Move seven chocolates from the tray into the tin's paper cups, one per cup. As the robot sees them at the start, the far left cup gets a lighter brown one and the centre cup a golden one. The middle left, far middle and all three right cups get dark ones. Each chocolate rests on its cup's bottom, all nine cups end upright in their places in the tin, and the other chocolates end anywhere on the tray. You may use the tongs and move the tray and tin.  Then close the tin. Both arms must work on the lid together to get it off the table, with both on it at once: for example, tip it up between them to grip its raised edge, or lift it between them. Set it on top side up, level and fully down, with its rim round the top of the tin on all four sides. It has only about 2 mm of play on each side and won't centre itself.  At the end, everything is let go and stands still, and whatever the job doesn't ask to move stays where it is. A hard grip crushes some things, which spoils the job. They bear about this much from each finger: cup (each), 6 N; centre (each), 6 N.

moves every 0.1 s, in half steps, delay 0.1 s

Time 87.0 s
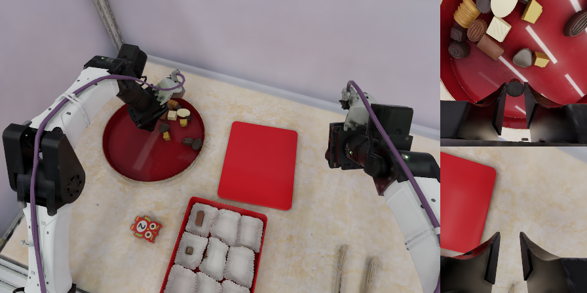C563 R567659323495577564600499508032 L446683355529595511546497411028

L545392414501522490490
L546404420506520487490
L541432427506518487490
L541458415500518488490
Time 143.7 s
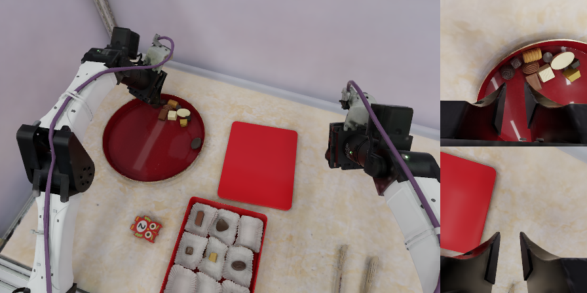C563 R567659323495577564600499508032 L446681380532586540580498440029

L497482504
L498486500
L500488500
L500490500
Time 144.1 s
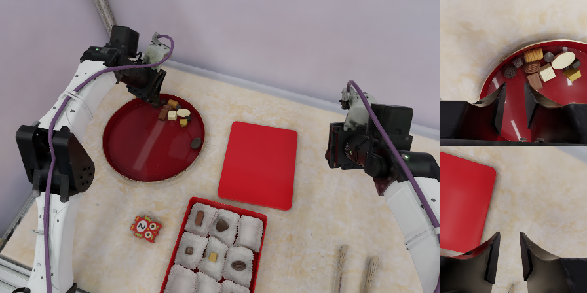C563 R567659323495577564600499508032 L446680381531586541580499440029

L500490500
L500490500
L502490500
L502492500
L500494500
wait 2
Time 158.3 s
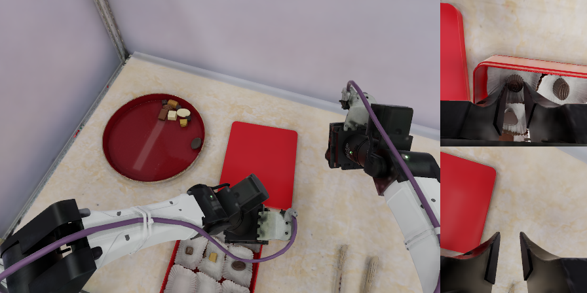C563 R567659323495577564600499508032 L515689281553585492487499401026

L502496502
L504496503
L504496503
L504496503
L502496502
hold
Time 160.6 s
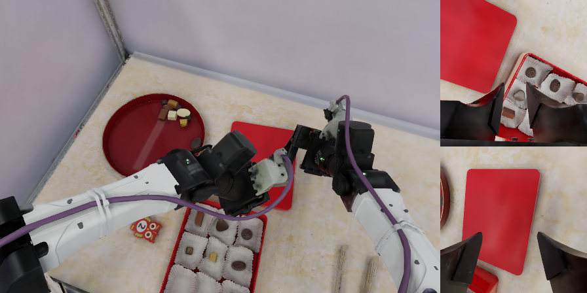C563 R546671326474567569592538497088 L512667296561579507526487404035

R494510497 L489482583495438479500
L487486585495438479500
L485486585495438479500
L485488585495438481500
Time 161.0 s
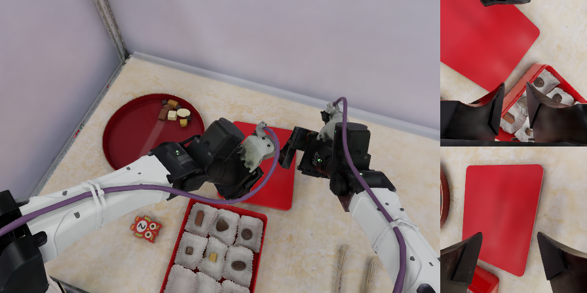C563 R545672326473568568592540497088 L512666305564575518546481413035

L483494584495438481500
L483498586495438481500
L483510586495438481500
L481522588493436483500
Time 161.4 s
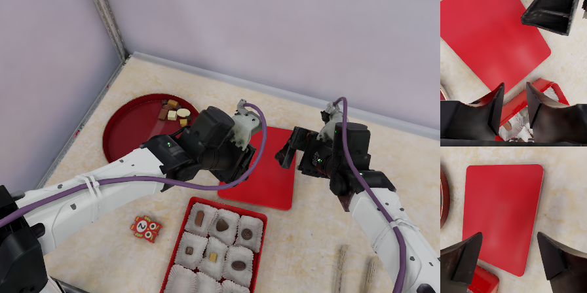C563 R545672326473568568592540497088 L510663316563570533566472431035

L479542588490436484500
L479558588490436486500
L477564584490438486500
L476562579492440487500
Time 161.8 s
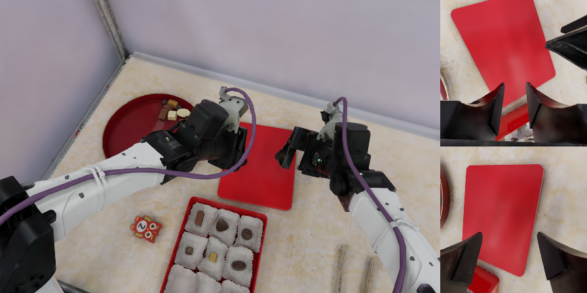C563 R545672326473568568592540497088 L509668327558568544580464451035

L481546562496456489500
L483530544501468492500
L485520530503480496500
L488516525504484499500
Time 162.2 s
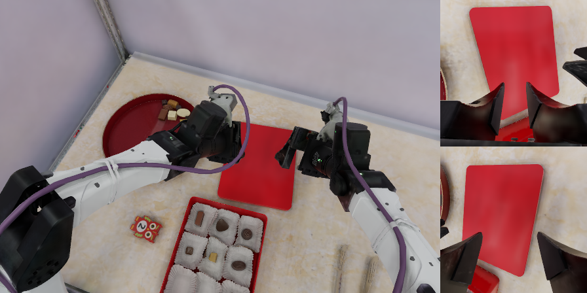C563 R545672326473568568592540497088 L508671332554568550584459464035

L487516520504488501500
L487516520504488501500
L487518516504490501500
L488516512502492502500
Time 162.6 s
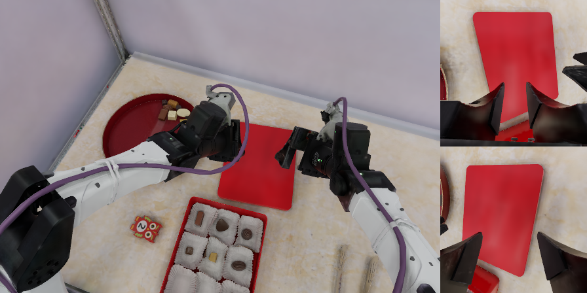C563 R545672326473568568592540497088 L507672333553566553585459467035

L493512507
L497502504
hold
L502496498
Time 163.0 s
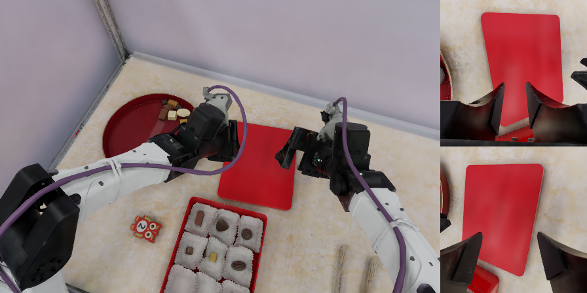C563 R545672326473568568592540497088 L506674335551567555586460469035

hold
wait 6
R498518502 L502518500498502500540
R493534503 L503534505498504500540
R491544503 L505544505498504500540
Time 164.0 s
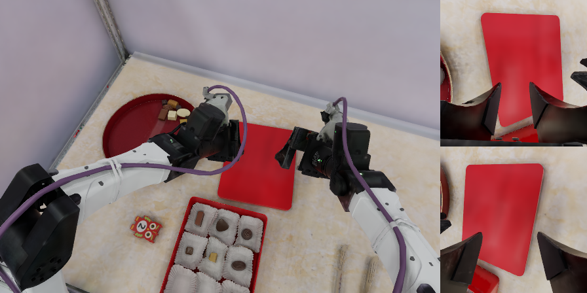C563 R545672326473568568592540497088 L506674335551567555586460469073

R490552502 L507550505498504500515
R489548504 L506544501500504500510
R491538507 L506534501
R493526509 L508526499
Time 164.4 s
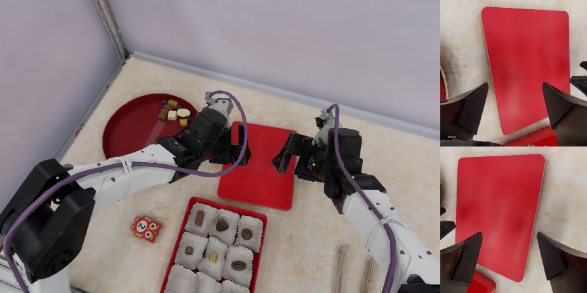C563 R544679326473569567592539497088 L506681335550568554587461469087

R495524507 L508524499
R495524505 L509526497
R495524503 L505524497
R495524503 L505524497
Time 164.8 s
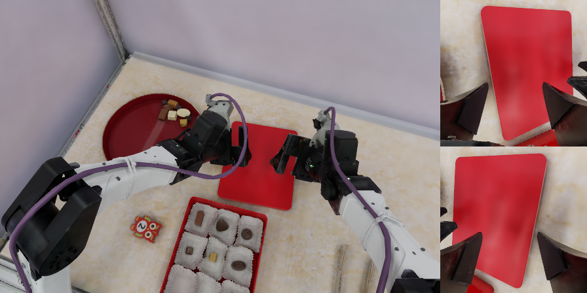C563 R543681326473568568592539498088 L507683336550567555586460469087

R495524503 L505522497
R495520503 L505518497
R496516501 L503516496
R496514501 L501514496
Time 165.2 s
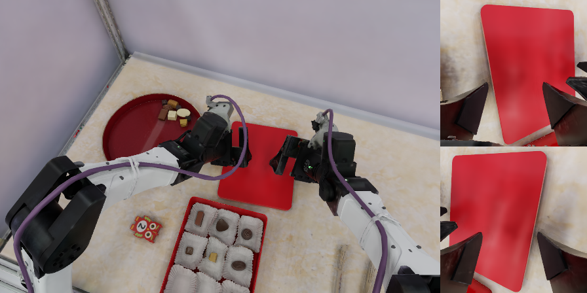C563 R543683326473568568592539498088 L507684336551567555586460469087

R496512501 L501512496
R496512501 L501512496
R498512500 L501508496
R498512500 L503504496
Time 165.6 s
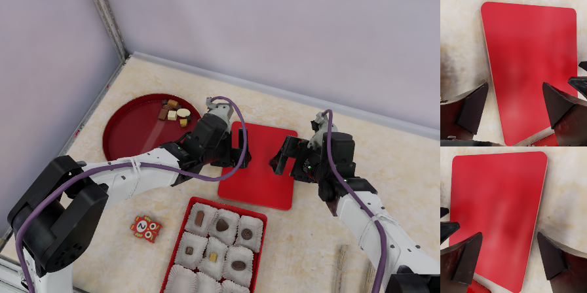C563 R543683327473568568592539498088 L507686336550567554586460469087

R498508500
hold
hold
hold
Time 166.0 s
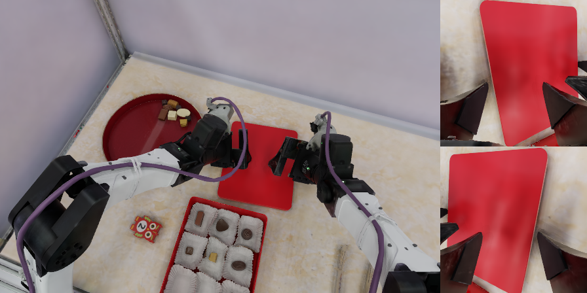C563 R542684327473568568592539497088 L507686336551567554586460468087

hold
hold
R502500498500500500460 L500500500500500500460
R500500498500500500460 L500500500500498500460
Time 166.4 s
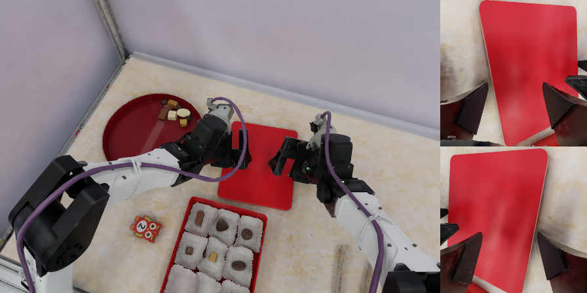C563 R542684327473568568592539497077 L507686336551567554586460468077

R500498500500500500460 L500500500500500500460
R480490501503494505483 L519490493499502494484
R475488502503492507488 L522488491499504492488
R469486501503490507500 L526484490500506490500
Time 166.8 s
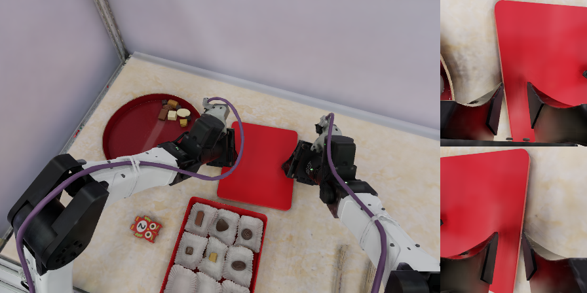C563 R547686326480570569593535492035 L503688337546569556589464471036

R465486501503488509500 L528484488500506490500
R465486501503488509500 L528484488500506490500
R467486501505488509500 L528484490500506490500
R467486501503488509500 L528484490500506490500
R467486501503488509500 L528484490500506490500
R469486501503490509500 L526484490500506490500
R469486501503490509500 L526484490500506490500
R469462505507490507500 L529462494502506488500
R470440510509490507500 L533438497502506486500
R468428509509490507500 L533426497502506486500
R468414509509490507500 L531414497502506486500
R470392512511490508500 L533394497504506486500
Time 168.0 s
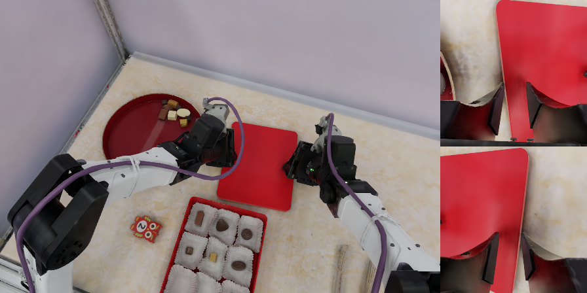C563 R547686326479571567593535491035 L503688337545570555589465471035

R472374512513490508500 L533376497504506484500
R472358512515490508500 L533360497507506483500
R472350512515490506500 L533352497507506483500
R472350510515490506500 L531352497507506483500
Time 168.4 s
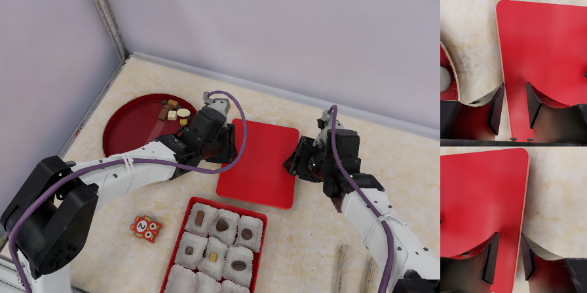C563 R547678326479572566593535491035 L503680337545571554589465471035

R472354510515490508500 L531356495507506483500
R471358506513492508500 L529360492507506483500
R471360504513492508500 L530362490507506483500
R469380501513492508500 L530382490507506483500
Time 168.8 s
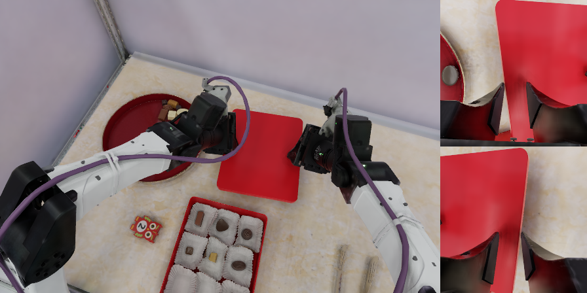C563 R547667327479572566593535492035 L503669338545571554590466472035

R469402501513492508500 L530402490507506483500
R470420499513492508500 L530420490507506483500
R470430499513492508500 L530430490504506484500
R469432501513492508500 L530432490504506484500
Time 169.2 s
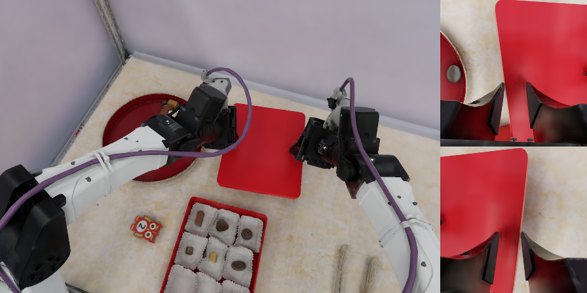C563 R547663327479572566593535492035 L503665338545571555590466472035

R469430501513492508500 L529432492507506483500
R469432501513492508500 L529434492507506483500
R469430501515492508500 L529434492507506483500
R469430503515492508500 L529434492507506483500
R453434479515492510500 L520438465507508483500
R434434456515492510500 L512440437507508483500
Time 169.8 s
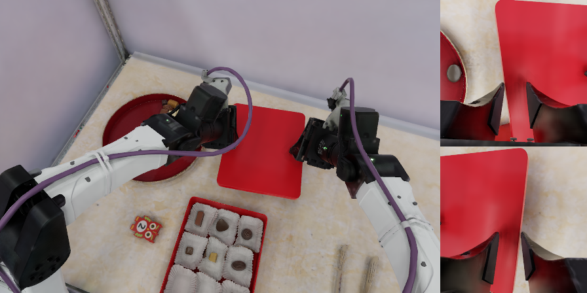C563 R547663327479572566593535492035 L503665337544571554590466472035

R422432429515492510500 L497438413507508483500
R418424425517494509500 L492430408509508481500
R433420451521498509500 L504424436511506477500
R434426456523500510500 L505428442513504478500
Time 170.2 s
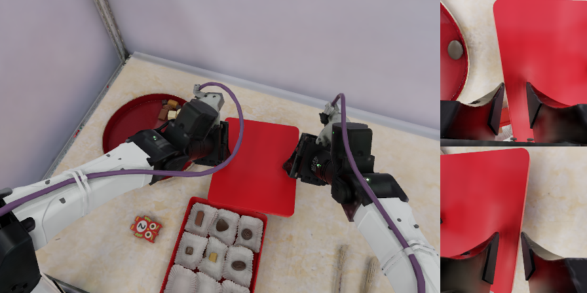C563 R540661313478573564594534494035 L496664323544573552590467470035

R432438453521500511500 L505438440511504477500
R434450454519500511500 L507448440511504477500
R433448449518500513500 L502446436510506477500
R433444451520502513500 L501442438512504475500
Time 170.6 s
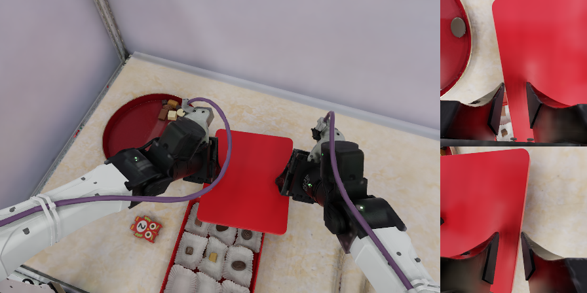C563 R534660304479573565594532494035 L491664314544574551590468469035

R438444458520502513500 L504442444512504475500
R436442454522504513500 L503444440510504477500
R436444454522504515500 L501446439510504477500
R438450458520504515500 L503452442508504477500
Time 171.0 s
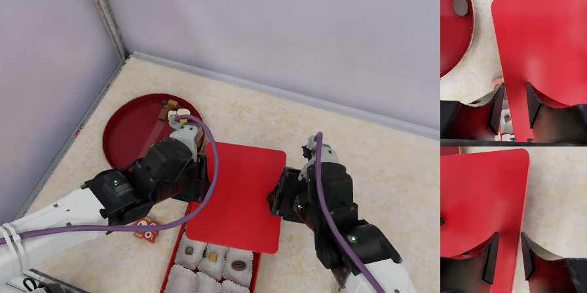C563 R529659293481572567595531493035 L485663303545573552589468467035

R434452454518504517500 L497454437506504477500
R434452454518504517500 L497454437506502477500
R438456454518504517500 L501456441506504477500
R436456452518506517500 L499456437506504477500
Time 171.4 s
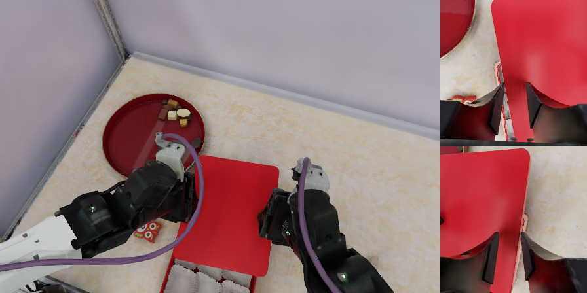C563 R522658282482572567595530494035 L479663293545573552589469466035

R435456450517506519500 L497458437506502477500
R442458459515506519500 L502462444506502477500
R441458461517506521500 L502464446504502476500
R444456471519508521500 L507464455504500474500
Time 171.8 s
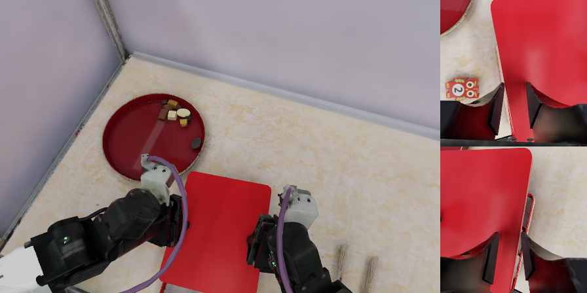C563 R517659272483572567596528494035 L474663283546572552588470464035

R447458478519510523500 L509466457504500474500
R451454489519510523500 L513464466504498474500
R456450499520510525500 L518462476504498474500
R458450508522510526500 L520462485502496474500
